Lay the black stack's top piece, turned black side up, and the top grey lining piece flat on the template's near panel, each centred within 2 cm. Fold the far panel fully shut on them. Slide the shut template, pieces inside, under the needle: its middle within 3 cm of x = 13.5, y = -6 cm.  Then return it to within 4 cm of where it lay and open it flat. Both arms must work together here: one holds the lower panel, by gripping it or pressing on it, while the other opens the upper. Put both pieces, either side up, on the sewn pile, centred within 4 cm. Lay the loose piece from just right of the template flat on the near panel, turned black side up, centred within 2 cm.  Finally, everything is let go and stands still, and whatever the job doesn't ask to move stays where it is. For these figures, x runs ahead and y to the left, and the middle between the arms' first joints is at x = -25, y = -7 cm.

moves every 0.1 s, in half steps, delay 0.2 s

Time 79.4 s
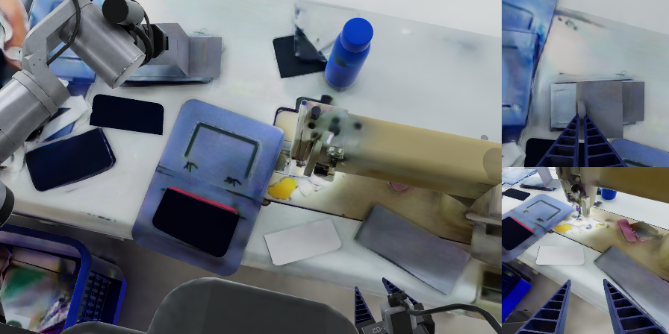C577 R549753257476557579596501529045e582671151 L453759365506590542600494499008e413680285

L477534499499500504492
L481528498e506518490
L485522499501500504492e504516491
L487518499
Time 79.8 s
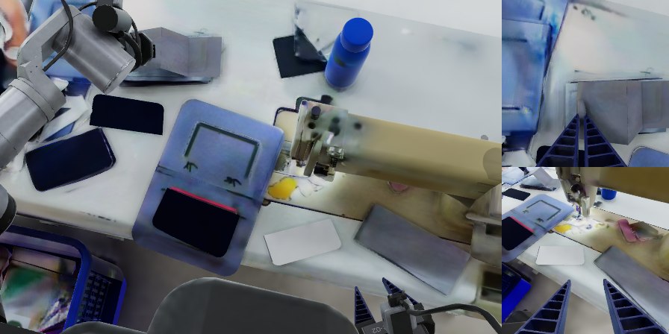C577 R549753257476557579596501529045e582671151 L447766365503591542600497499008e413682284

L492514500
L491514498
L495514497498500502492
L495512497
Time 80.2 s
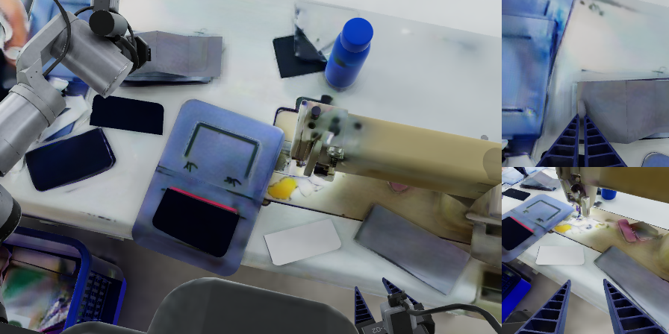C577 R549753257476557579596501529045e582671151 L444770365502590543600498499008e414684283

L496510501
L494510501500502502492
L498508498
L502504498
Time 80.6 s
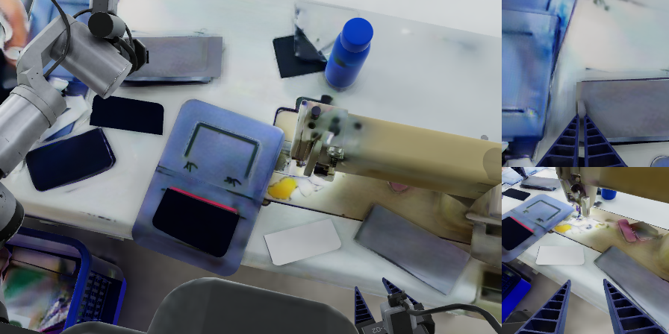C577 R549753257476557579596501529045e582671151 L443772365501591542600499500008e414685283

hold
hold
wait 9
L500492500500500500524
L500484500500500500524
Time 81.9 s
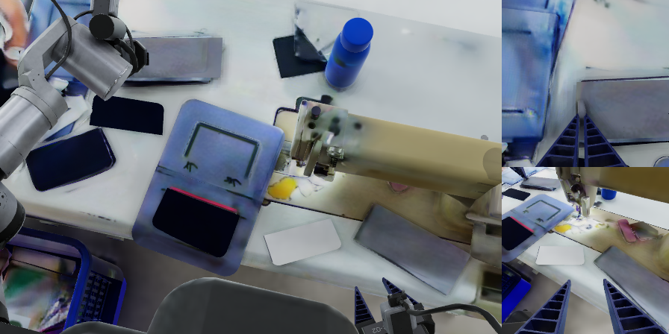C577 R549753257476557579596501529045e582671151 L443773365501591542600500499008e414685282

L500474484500498500517
L506468464
L514478446
L517488437
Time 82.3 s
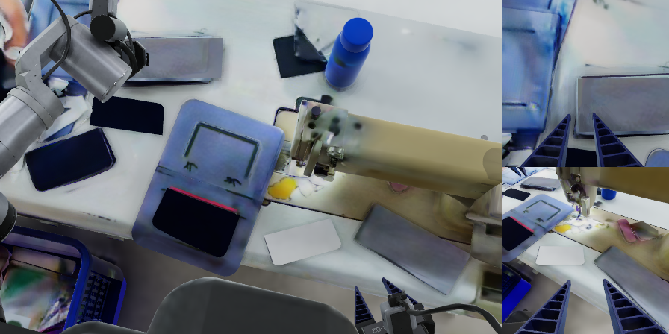C577 R549753257476557579596501529045e582671151 L443769362500591542600500500031e411685281

L517494431
L509496459
L511498459
L510496444
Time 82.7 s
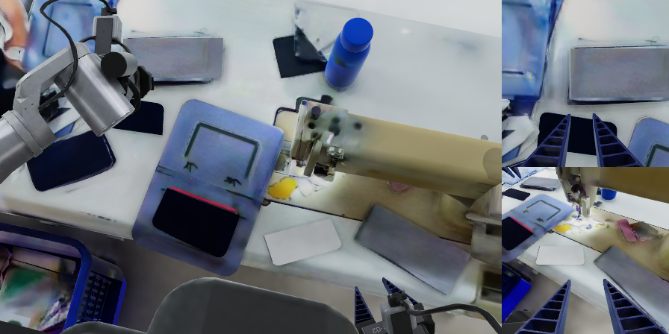C577 R549753257476557579596501529045e582671151 L447767350501591542600499500031e403685276

L515498429
L508498455
L510500455500506500500e486514474
L512498442502506500500e480514468
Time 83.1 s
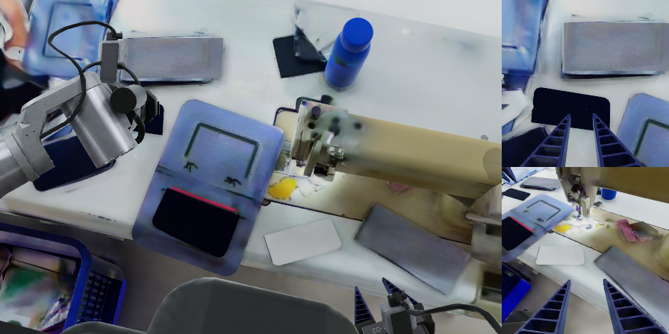C577 R549753257476557579596501529045e582671151 L449766339501591542600499500031e399687272

L518502426499506496500
L510500455
L508504455499510496500
L512506444499516494500
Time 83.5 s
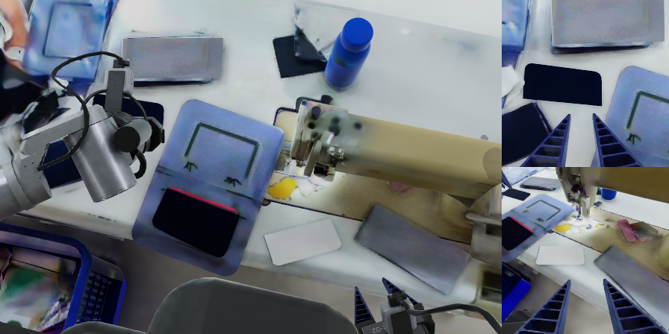C577 R549753257476557579596501529045e582671151 L452766327504591542600498496031e395688266

L513512429496520493500
L508506455499514494500
L508506453499514496500
L513508442499518494500
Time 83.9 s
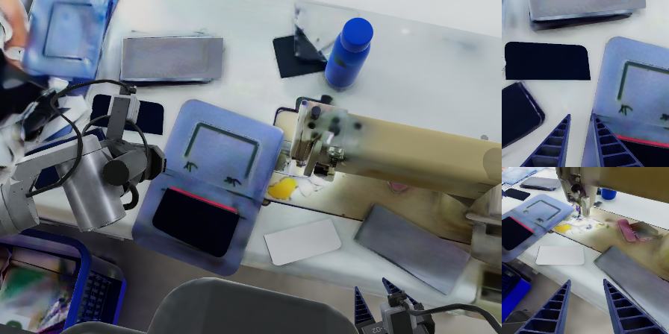C577 R549753257476557579596501529045e582671151 L455768316512591540599493486031e390688261

L515512429496520493500
L506506456499514494500e483500469
L506508462499512494500e487502470
L508510463499510494500
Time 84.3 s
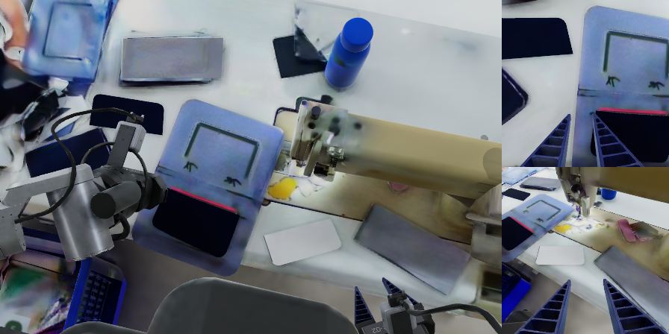C577 R549753257476557579596501529045e582671151 L457769304521590537596488474031e386687256

L506512464499510496500
L506510470500510498500
L503508475500508498500
L501504487
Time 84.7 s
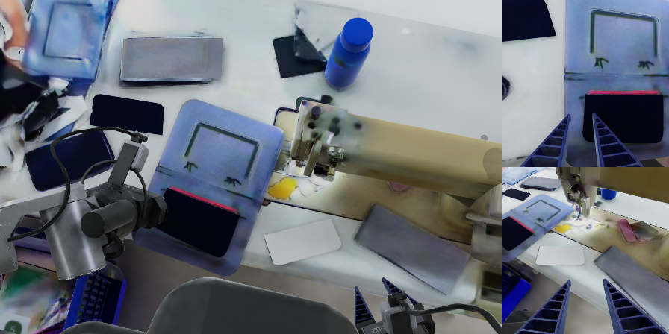C577 R549753257476557579596501529045e582671151 L459771297527590535593484467031e383687251

L498508492
L499512494500504500500
L501514494
L499512496
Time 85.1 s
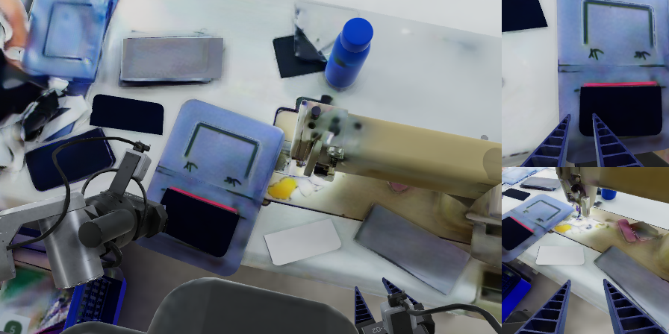C577 R549753257476557579596501529045e582671151 L460773294530589534592483464031e383687249

L499510496
L499512496500502500500
L499510496
L498506498
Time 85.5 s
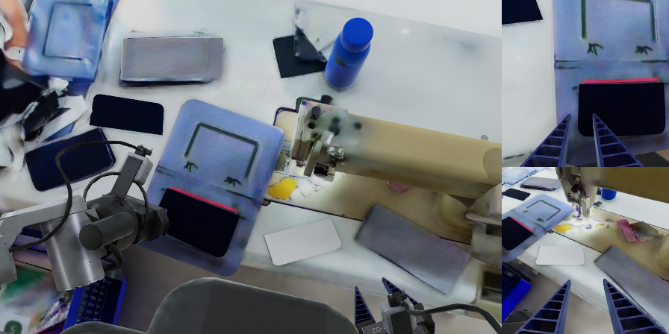C577 R549753257476557579596501529045e582671151 L460775293530589533591483463031e383688249

hold
hold
hold
L500502498500500500469
L500504498500500500469
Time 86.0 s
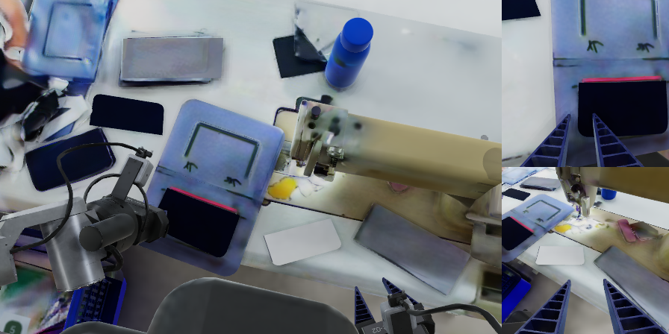C577 R549753257476557579596501529045e582671151 L460776293530589533591483463031e383688248

L500504498500500500483
L500502500500500500492
L500500500500500500492
L500500500500500500492
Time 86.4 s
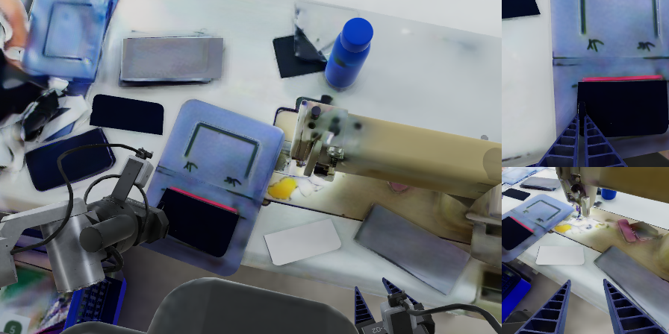C577 R549753257476557579596501529045e582671151 L460776292530589533591483463009e383688248

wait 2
L514468499
L528438498
L546418502502504498492
L550416503502506498492
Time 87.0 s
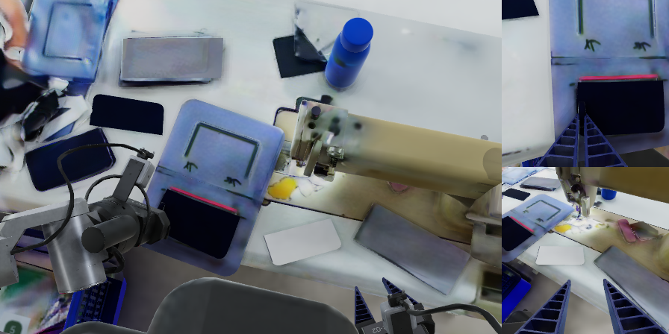C577 R549753257476557579596501529045e582671151 L462773292530590533591483463009e384688250

L556414512502508498492
L559414517500508498492
L547424547502500500492e545512553
L537438572504492499492e548510549
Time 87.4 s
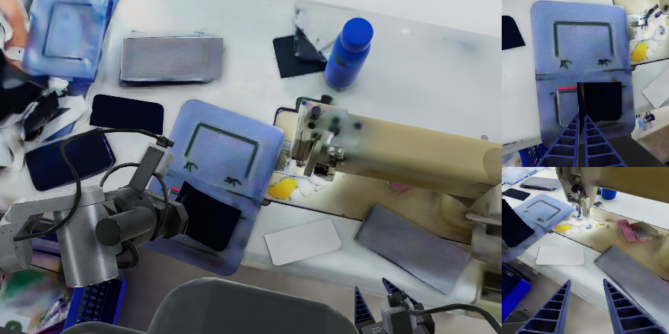C577 R549753257476557579596501529045e582671151 L472756292532590531589483459009e388688258

L521456577502488500492
L512466573502486500492
L510472570500486500492
L507482541500492500492
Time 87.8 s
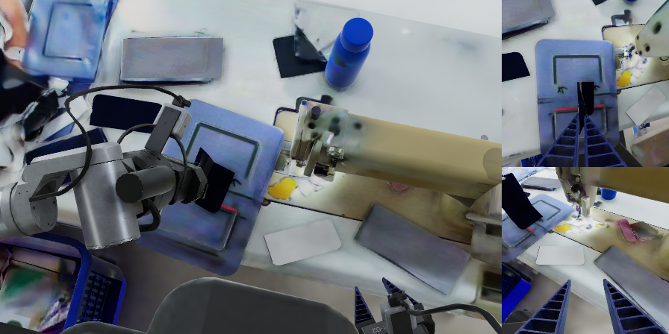C577 R549753257476557579596501529045e582671151 L478745305530589533591483463008e396688268

L506482544502492500492
L508478556500490500492
L511470569500488500492
L505482542500492500492
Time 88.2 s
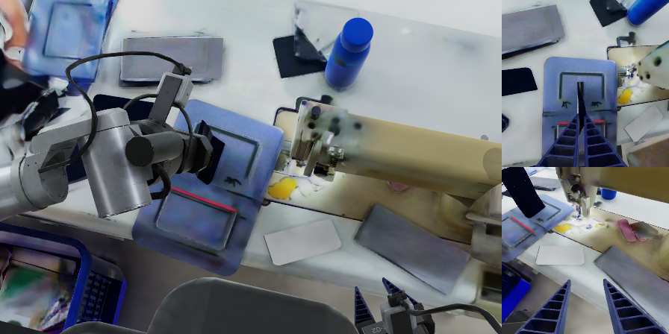C577 R549753257476557579596501529045e582671151 L480740316528589535594483470008e401687273

L505484542500492500492
L508480556500490500492
L511474569502488500492
L505486540500492500492
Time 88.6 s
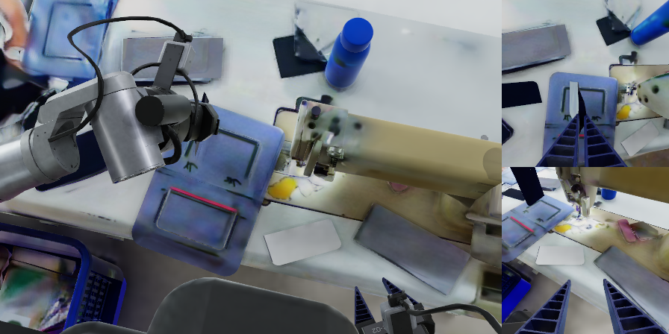C577 R549753257476557579596501529045e582671151 L482736326525589537596483476008e406685278

L505492542500492500492
L509494559498490500492
L512490571500488500492
L512494571500486500492
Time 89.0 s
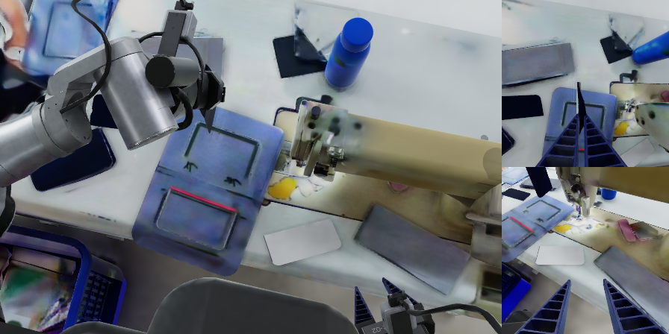C577 R549753257476557579596501529045e582671151 L484734337523589539597483482008e412683283

L510498572500486500492
L510498572500486500492
L504498544500492500492
L495508542500492500492
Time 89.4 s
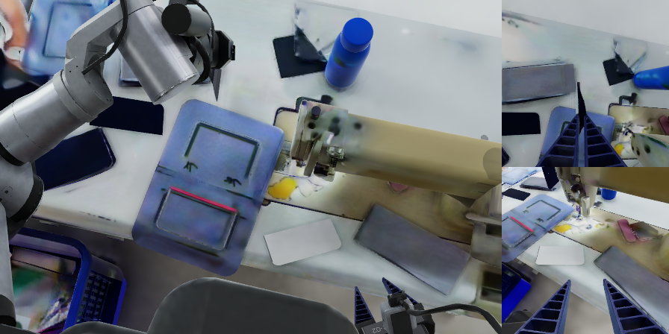C577 R549753257476557579596501529045e582671151 L486733352519589540598483491008e421680288

L490518558500488500492
L492512545500490500492
L472524523
L454538513500498502492
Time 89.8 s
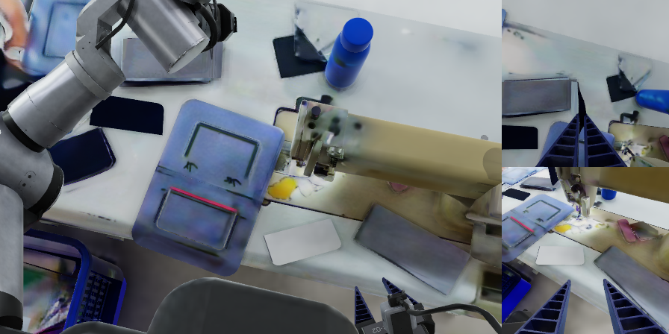C577 R549753257476557579596501529045e582671151 L486735362517589542598482498008e427678290

L446544508
L449540503499498504492
L443540501499498506492
L437544502499500506492
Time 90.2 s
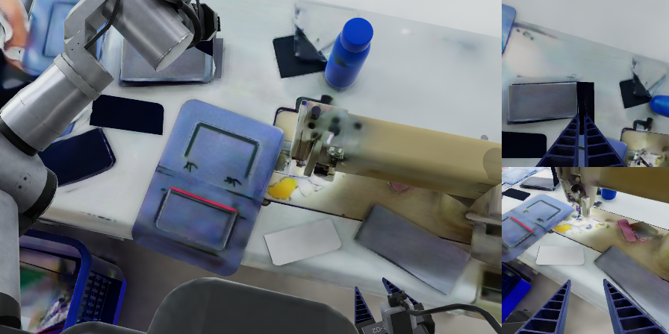C577 R549753257476557579596501529045e582671151 L478742364515589542599484499008e424680289

L461526501
L463528500499498504492e491516488
L457540501501500506492e488520484
L446552498499498506492
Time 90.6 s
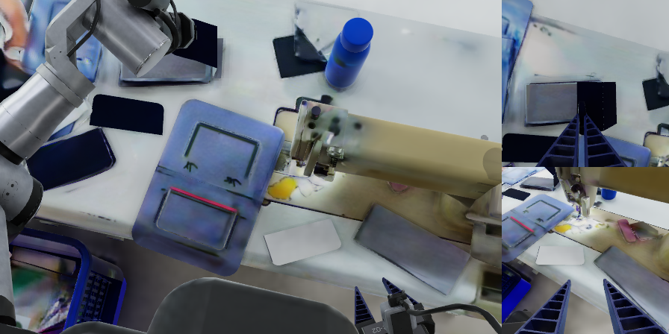C577 R549753257476557579596501529045e582671151 L468749365512590542599487499008e420682286

L445550500500498508492
L445552500500498508492
L452548498499500506492
L459540499499500506492
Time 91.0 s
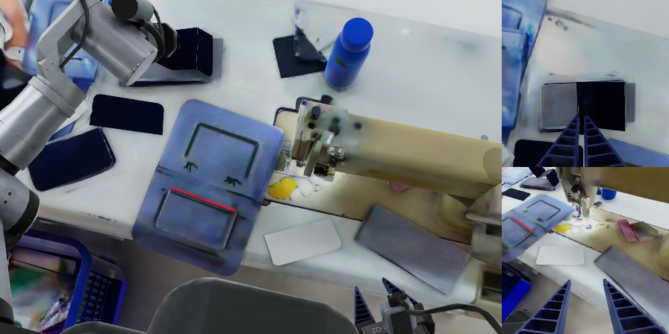C577 R549753257476557579596501529045e582671151 L459759365508590542600492499008e418685284

L467534501499498506492
L475530499
L481524498501500504492
L487514499
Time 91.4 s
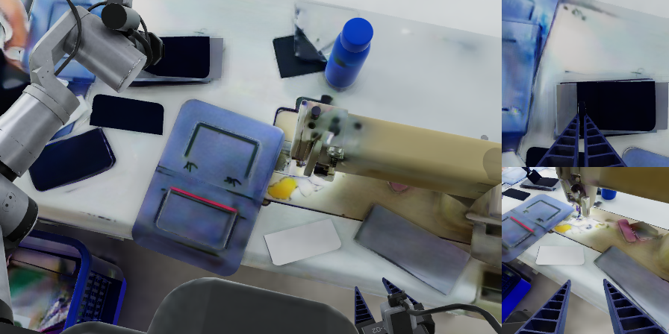C577 R549753257476557579596501529045e582671151 L451766365504591542600496499008e417687282

L492512500
L492512502
L489512498498500502492
L491512498
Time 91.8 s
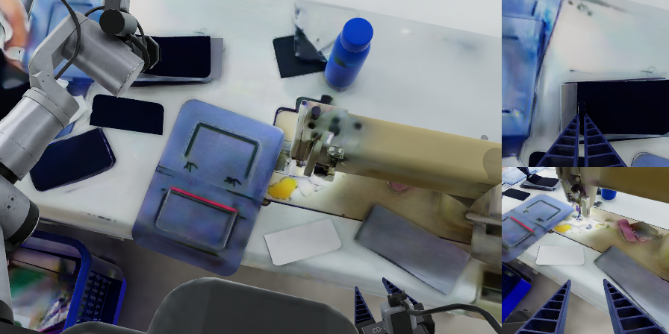C577 R549753257476557579596501529045e582671151 L449770365503590543600497499008e417688282

L494510499
L494510501500500502492
L494510499
L494506499
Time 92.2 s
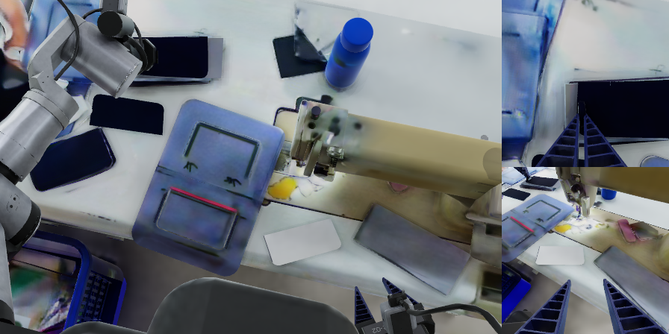C577 R549753257476557579596501529045e582671151 L447772365502591542600499499008e418688282

L496502501
hold
hold
hold
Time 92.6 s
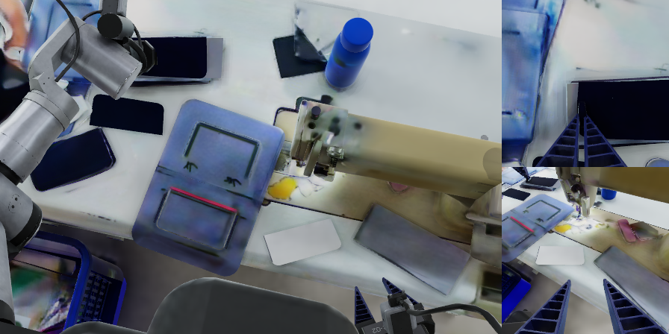C577 R549753257476557579596501529045e582671151 L446773365501591542600499499008e418689282

hold
hold
hold
hold
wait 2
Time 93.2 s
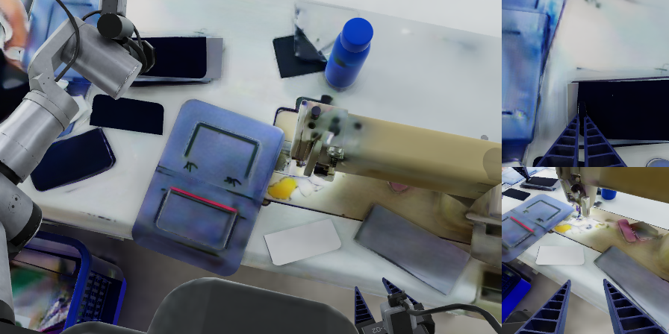C577 R549753257476557579596501529045e582671151 L446773365501591542600499499008e418688282

hold
L500492500500500502515
L500484500500500502515
L509476484498498498511
L513470468495496497500
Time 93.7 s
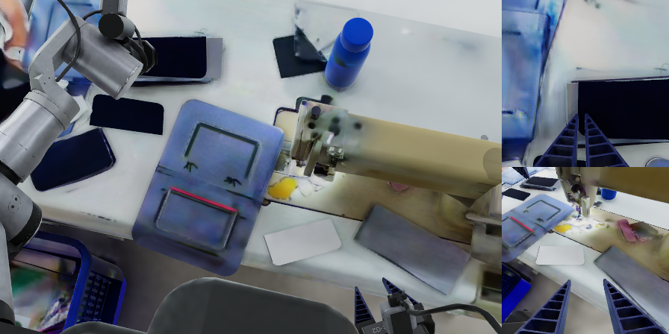C577 R549753257476557579596501529045e582671151 L447772365501591542600500498016e418688281

L523480450491496498500
L529490438491494496500
L531496438491496496500
L527498439491496498500
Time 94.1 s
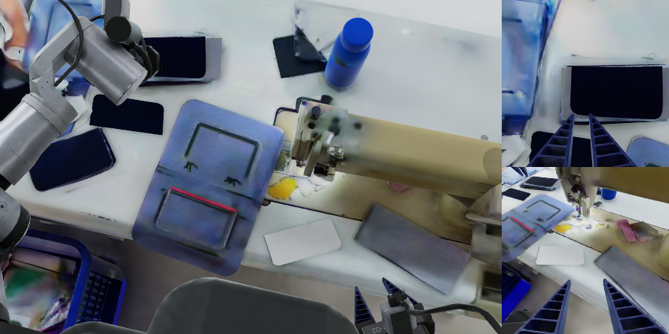C577 R549753257476557579596501529045e582671151 L450767357501592538600498502022e414688280

L529496436491494498500
L528498432489494496500
L517500459493498497500
L519500459493498497500
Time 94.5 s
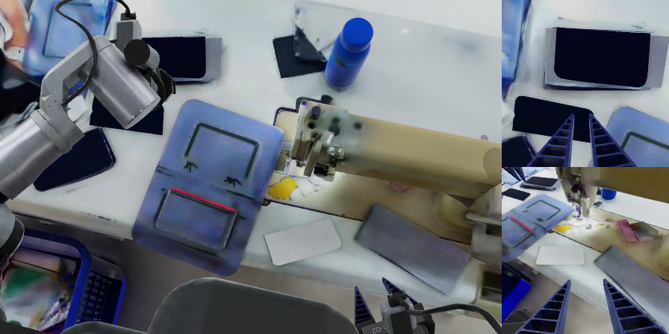C577 R549753257476557579596501529045e582671151 L456767344501595532600497506022e412691277

L526498443491494498500
L534498431489494496500
L521500456493498497500
L519500457493498497500e503518485
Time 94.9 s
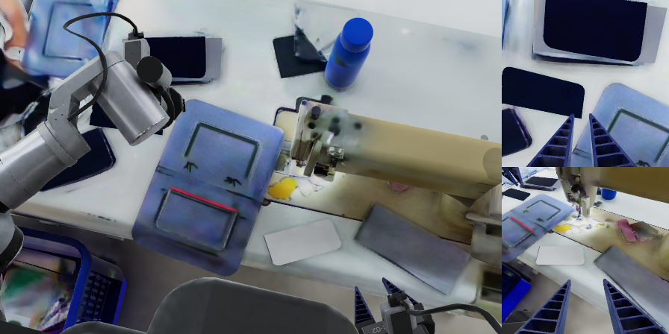C577 R549753257476557579596501529045e582671151 L461766333502596526599495510022e411693275

L524500441491494498500e506520482
L532498433491494496500
L518498461493498497500
L519500459493498497500
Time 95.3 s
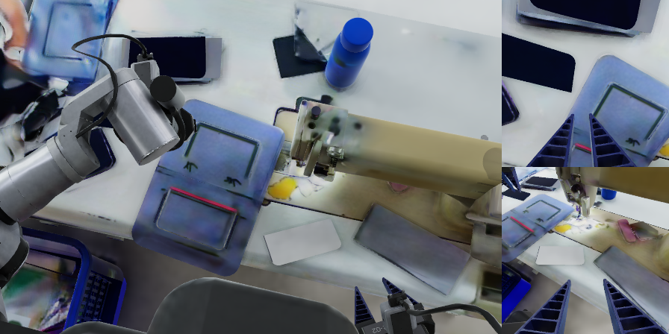C577 R549753257476557579596501529045e582671151 L466766323503598521599494514022e412696272

L524500441491494498500
L532498431489496496500
L517498459493498497500e496496501
L519500457493496497500e495494503
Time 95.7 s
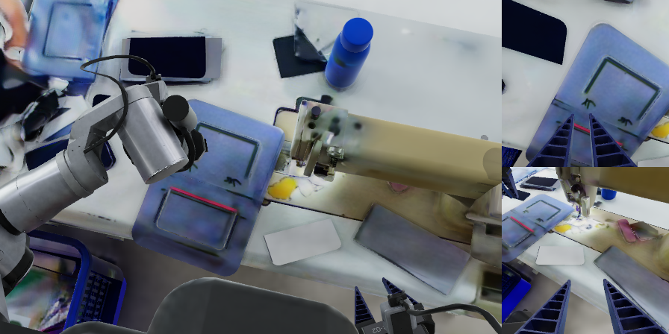C577 R549753257476557579596501529045e582671151 L471766312504599516598493517022e413698270

L523498446491496498500
L534498431489496496500
L519500457493496497500
L519500459496498499500e499496506
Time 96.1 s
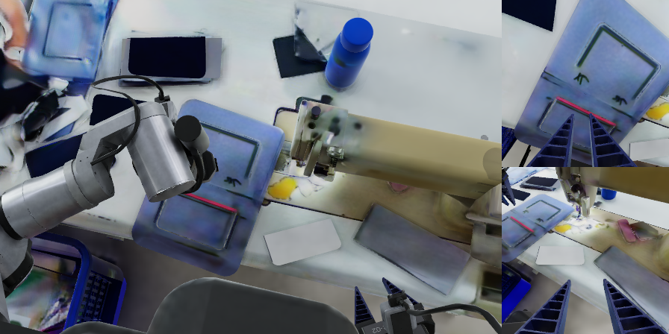C577 R549753257476557579596501529045e582671151 L476766302506599510598492521022e414699269

L527500445494496499500e504496507
L535500435491498498500
L545504443491498498500
L553510451
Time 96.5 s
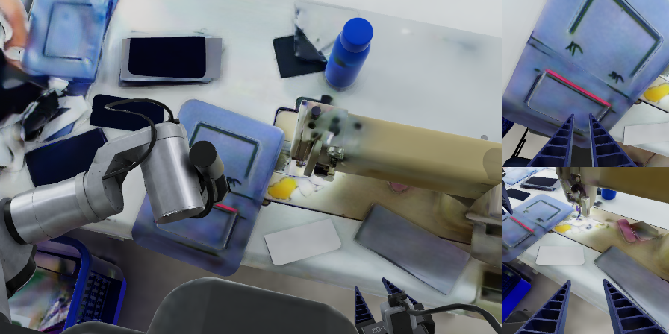C577 R549753257476557579596501529045e582671151 L481766292507600506597492524022e416700269

L552512458498498498500e535502511
L553514461e538498516
L556516467
L558518468
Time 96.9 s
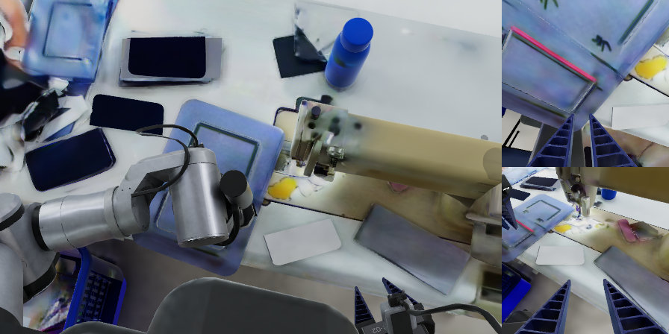C577 R549753257476557579596501529045e582671151 L492767282509600503596491526022e423702269

L534512480
L527512484e525494513
L531516485e528490514
L531514483
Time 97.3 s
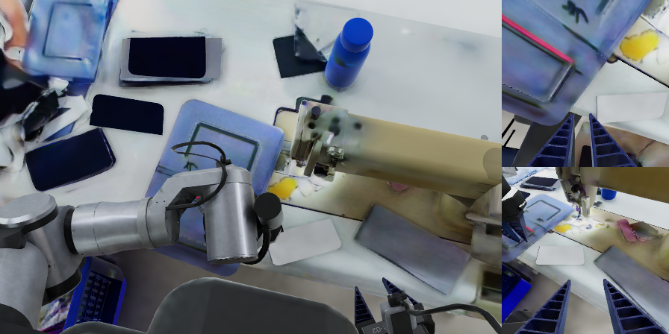C577 R549753257476557579596501529045e582671151 L502770276509600502596491526022e432704269

L523512485
L518510490
L509506494e509490514
L503510497e506486517
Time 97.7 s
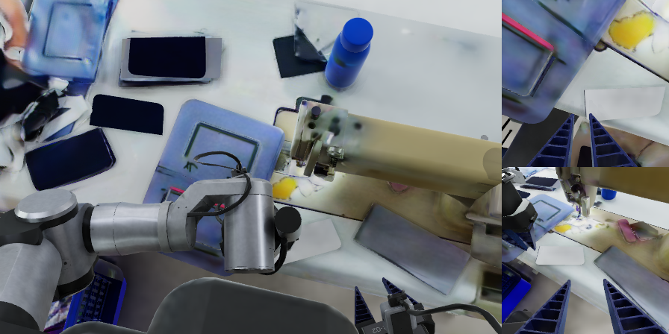C577 R549753257476557579596501529045e582671151 L508773273509600502596491525022e437703270

L500514500
L501514496
L503510497
L503510497
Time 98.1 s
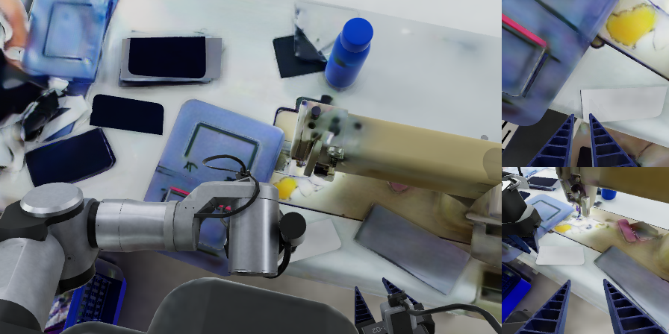C577 R549753257476557579596501529045e582671151 L509775273509600503596491525022e438702272

L502512498
L501512496e504492509
L500506498e502492510
hold
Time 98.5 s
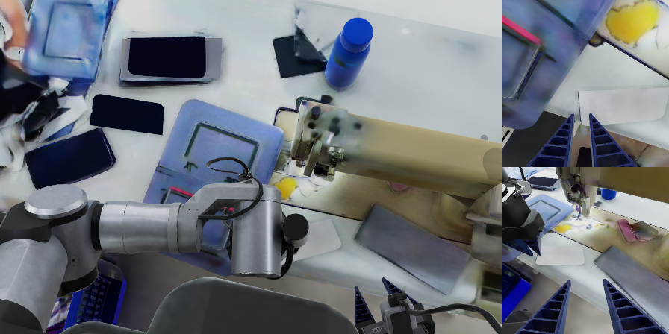C577 R549753257476557579596501529045e582671151 L511777272509600502596491526022e439702272

hold
hold
hold
L498502500498500500478
L500504498498500500478
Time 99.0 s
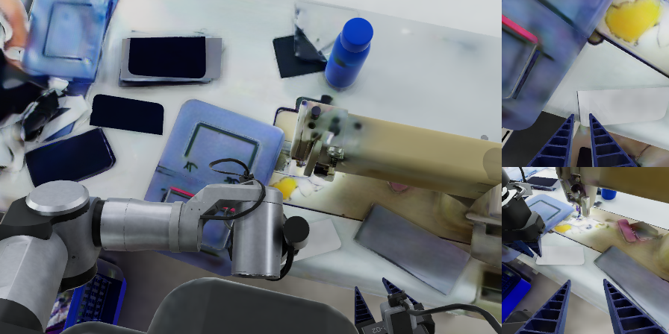C577 R549753257476557579596501529045e582671151 L511777272509600503596491525022e439701273

L500502500500500500491
L502500498500500500492
L502500498500500500492
hold
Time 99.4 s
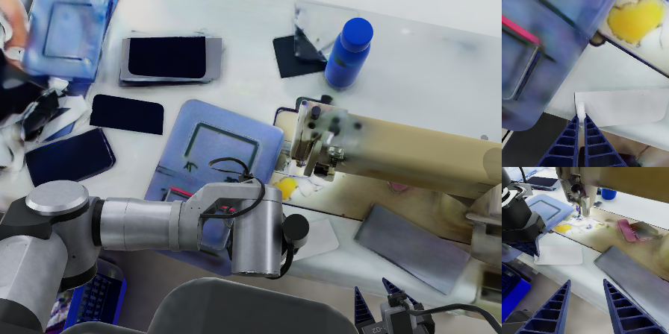C577 R549753257476557579596501529045e582671151 L510778272508600502596491526009e439701273

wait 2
L494468499501500496492
L485434499504500489492
L478422503503504485492
L472424504502508483492
L457428518502518481492
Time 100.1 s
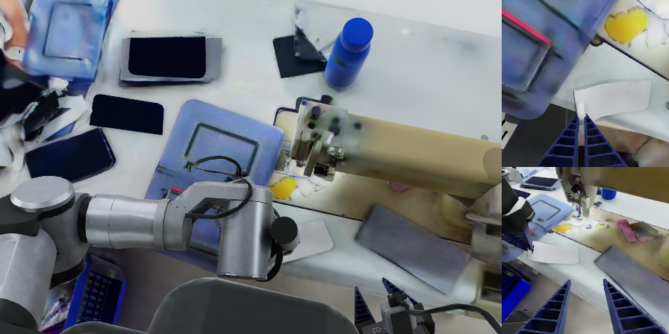C577 R549753257476557579596501529045e582671151 L508769272513599503596486525009e433699274

L444432525501526479492
L440436534503526479492
L438436533501528479492
L432440536501526479492
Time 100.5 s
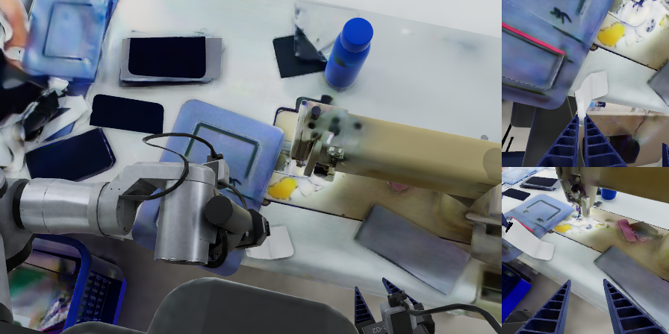C577 R549753257476557579596501529045e582671151 L498755276527596501596473511009e415692277

L431444540501524479492
L435466537500518484492
L437484541502510489492
L440492534500508492492
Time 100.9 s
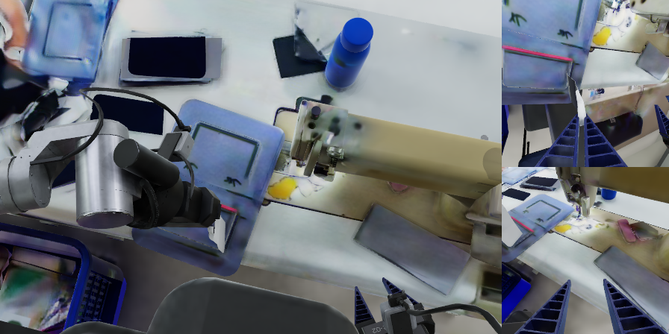C577 R549753257476557579596501529045e582671151 L484743282541591494590458491009e393678273

L440494536498506492492e462476468
L439498538498504492492e469482470
L435500539498504492492
L461502525
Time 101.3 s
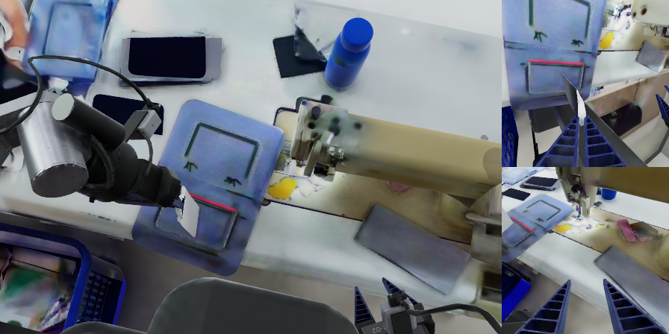C577 R549753257476557579596501529045e582671151 L472741289547588491586452484009e384671267

L461502527499502496492
L450500532498510490492
L442504536499506494492
L471512519499512496492
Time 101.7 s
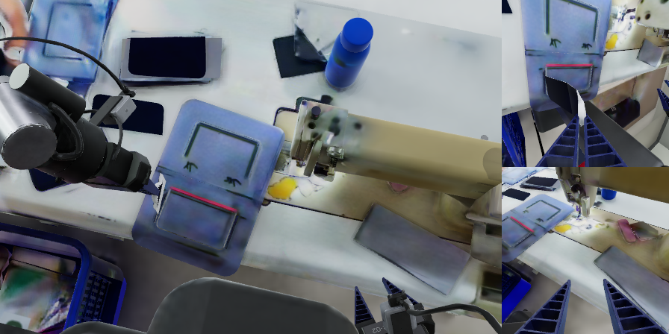C577 R549753257476557579596501529045e582671151 L463742295551585487583447480009e381669264

L495520505499522496492
L528526490501524506492
L550528478505522515492
L561524470511520522492
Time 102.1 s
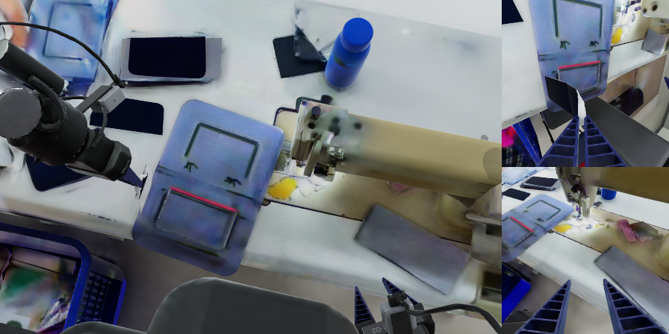C577 R549753257476557579596501529045e582671151 L458745297550584480579446471009e383671266

L558524468514512528492
L558526468517510529492
L557530469517506531492
L553534472517504529492e588546534
